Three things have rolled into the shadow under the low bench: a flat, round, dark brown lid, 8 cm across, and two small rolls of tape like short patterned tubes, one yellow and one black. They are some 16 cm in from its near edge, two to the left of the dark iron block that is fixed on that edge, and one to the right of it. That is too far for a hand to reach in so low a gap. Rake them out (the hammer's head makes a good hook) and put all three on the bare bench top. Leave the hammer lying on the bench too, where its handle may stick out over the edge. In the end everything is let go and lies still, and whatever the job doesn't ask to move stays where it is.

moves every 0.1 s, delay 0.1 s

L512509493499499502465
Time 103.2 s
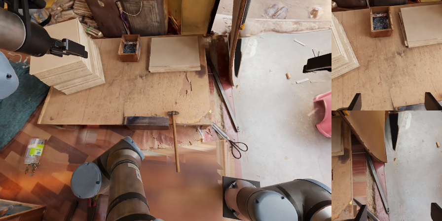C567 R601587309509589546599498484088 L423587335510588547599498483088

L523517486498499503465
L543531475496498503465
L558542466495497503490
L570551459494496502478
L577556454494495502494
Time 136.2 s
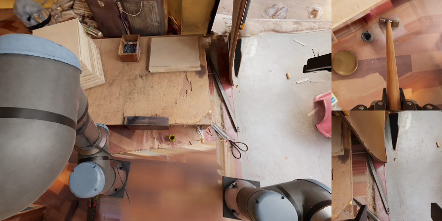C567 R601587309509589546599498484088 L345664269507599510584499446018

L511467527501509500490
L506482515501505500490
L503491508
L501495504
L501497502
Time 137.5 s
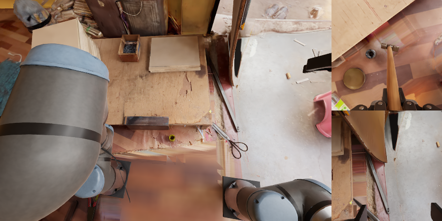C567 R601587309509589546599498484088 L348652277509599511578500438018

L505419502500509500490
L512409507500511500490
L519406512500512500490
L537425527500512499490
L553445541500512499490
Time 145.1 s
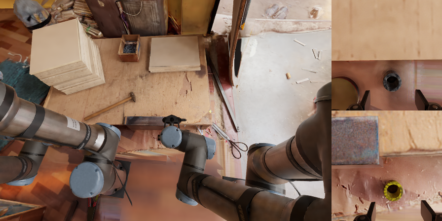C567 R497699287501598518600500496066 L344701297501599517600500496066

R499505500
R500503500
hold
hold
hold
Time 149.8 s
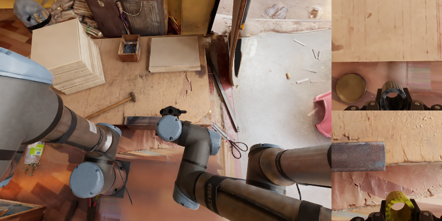C567 R496679289501599517600500496037 L344679298501598517600500496033

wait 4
R505498516 L503499514
R509497531 L506498528
R515496557 L510496551
R519494578 L513495570
R520499580 L513500572
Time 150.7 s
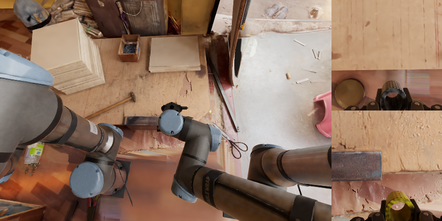C567 R499679296501599517600499496037 L346679304501598517600500496033

R519505577 L513505568
R514516557 L509515551
R510525539 L506523535
R505522523 L503521520
R502517512 L502515511
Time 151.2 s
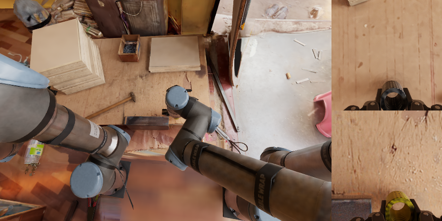C567 R504681315501599517600499496037 L349682321501598517600500496033

R501510506 L501509505
R500505503 L501505502
R500502502 L500502501
hold
hold
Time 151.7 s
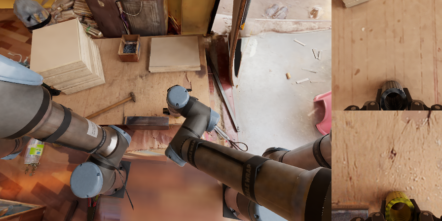C567 R504685317501599517600500496037 L349685323501598517600500496033

hold
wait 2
R499499500500500500529 L500499500500500500533
R499498500500500500529 L500498500500500501533
R499498500500500500529 L500499500500500500533
R500498500500500500529 L500499500500500500533
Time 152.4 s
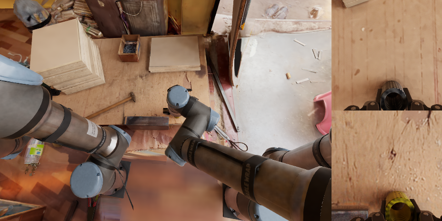C567 R505685317501599517600500496038 L349685323501598517600500496038

R500484500500500500528 L500485500500500500528
R500471500501500500512 L500470500500500500512
R505451490 L494461493500500500522
R510435481 L487457486500500500522
R518429464 L471469468500500500522
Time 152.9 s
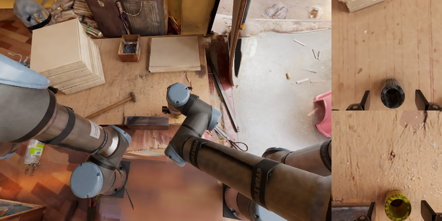C567 R505679317501599517600500496066 L349679323501599517600500496066

R526428451 L457481453500500500522
R528438448 L444493439500500500509
R528449450 L436501430
R521466463 L432508425
R514480476 L430513423
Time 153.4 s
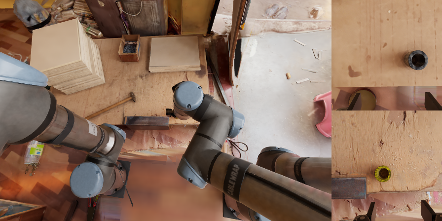C567 R512657303501598518600500496066 L334674307500599517600500496088

R509490486 L439529432
R505496493 L448544442
R503499497 L464565460
R501500498 L478582476
L488583487
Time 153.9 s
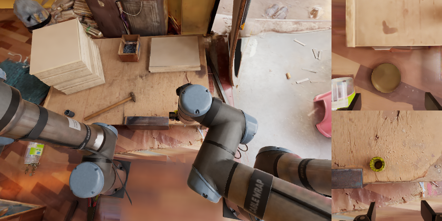C567 R514654300501598518600500496066 L318683291501599517600500496088

L496579494
L499557498
L501538499
L501521500
L501511500
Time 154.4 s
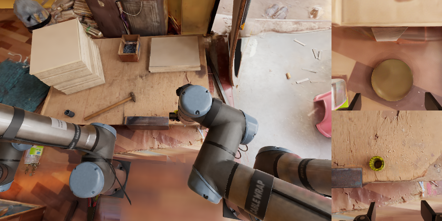C567 R514655299501598518600500496066 L316704289500599517600500496088

L501506500
L501503500
L501502500
hold
hold
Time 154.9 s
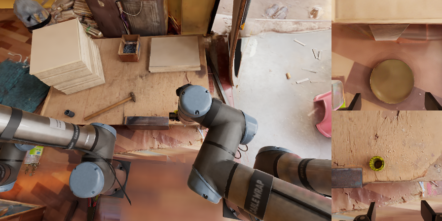C567 R514655299501598518600500496066 L316705289501599517600500496088

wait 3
L500512502
L501525504
L501536505
L501542506
L501541507
L501538506
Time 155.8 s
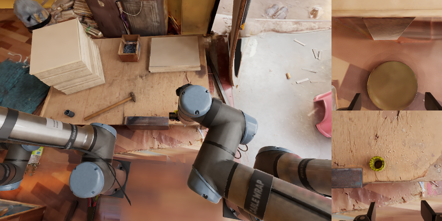C567 R514655299501598518600500496066 L316713290501599517600500496088

L500528505
L500519504
L499511502
L499506501
L499503501500500500460
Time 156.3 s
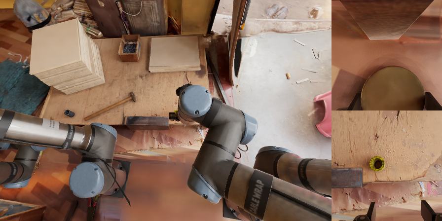C567 R514655299501598518600500496066 L317720291501599517600500496088

L499501501500500500460
L500500501500500500460
L500499500
L500498500500500500460
L500497500500500500460
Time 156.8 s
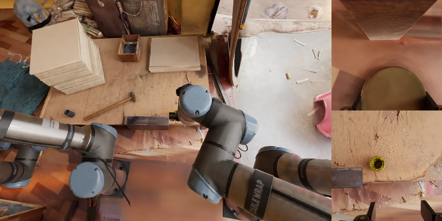C567 R514655299501598518600500496066 L317721291501599517600500496081

L500484499500500500460
L500470499
L500447498
L500429497
L501415497
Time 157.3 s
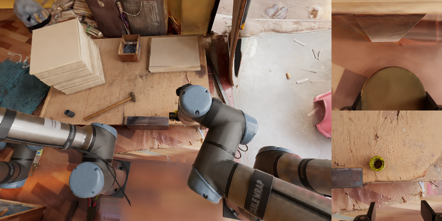C567 R514655299501598518600500496066 L316713291501599517600500496081

L501406496
L501413497
L501422497
L501445498
L501465498
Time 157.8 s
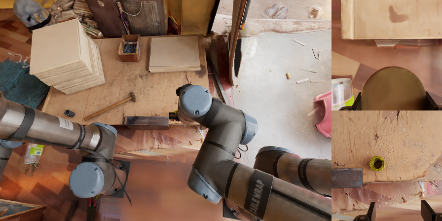C567 R514655299501598518600500496066 L316690290501599517600500496081

L500480499
L500490499
L500495499
L500497499
hold
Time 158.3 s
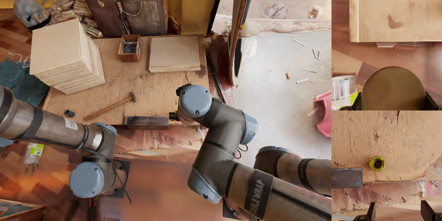C567 R514655299501598518600500496066 L317683290501599517600500496081

hold
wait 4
L502500516
L505500532
L509499558
L513498579
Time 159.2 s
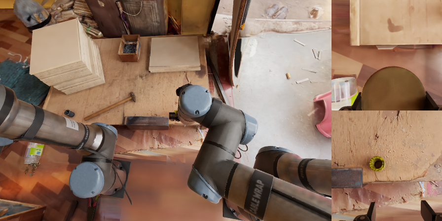C567 R514655299501598518600500496066 L317683293501599517600500496081

L515497593
L517496602
L516503591
L514510578
L510520554
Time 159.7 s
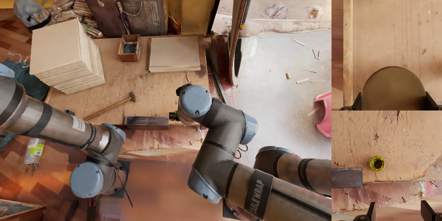C567 R514655299501598518600500496066 L322682321501598517600500496081

L507529535
L504525520
L502519510
L501511505
L501506502
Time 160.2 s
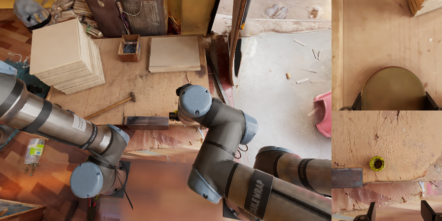C567 R514655299501598518600500496066 L323689330501598517600500496081

L501504501
L501502500
L501502500
hold
hold
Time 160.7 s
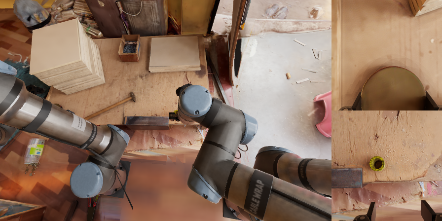C567 R514655299501598518600500496066 L323689330501599517600500496081

hold
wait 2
L500499500500500500514
L500498500500500500507
L500498500500500500507
L500498500500500501507
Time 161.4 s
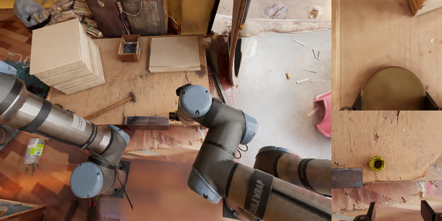C567 R514655299501598518600500496066 L324690330501599517600500496081

L499484500500500501506
L499470500
L500448493
L499429487
L499419472
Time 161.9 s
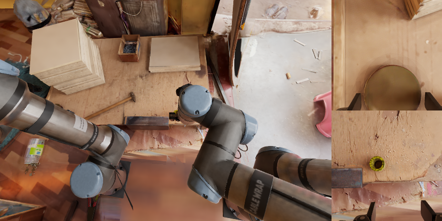C567 R514655299501598518600500496066 L324681329500599517600500496088

L499414459
L499423456
L500433457
L500453468
L500470479
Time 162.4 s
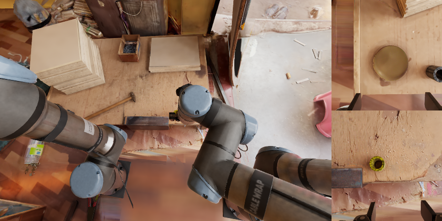C567 R514655299501598518600500496066 L323658318500599517600500496088

L500484489
L500492495
L499496498
hold
hold
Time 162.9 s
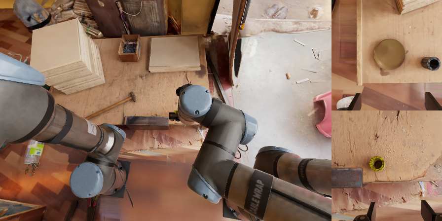C567 R514655299501598518600500496066 L323654315500599517600500496088

hold
hold
L500502501
L500502501
L500502500
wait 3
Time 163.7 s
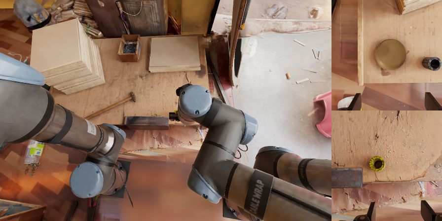C567 R514655299501598518600500496066 L323654315500599517600501496088

hold
hold
hold
hold
hold
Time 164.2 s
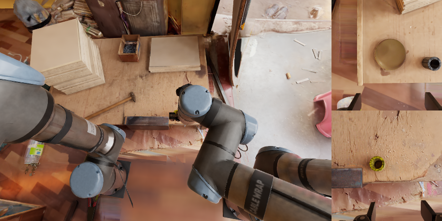C567 R514655299501598518600500496066 L323655315500599517600500496088

hold
hold
hold
hold
hold
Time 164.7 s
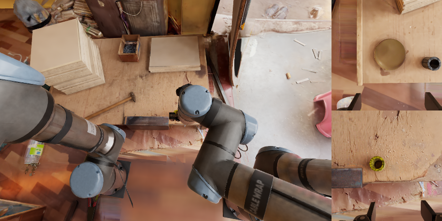C567 R514655299501598518600500496066 L323655315500599517600500496088

done
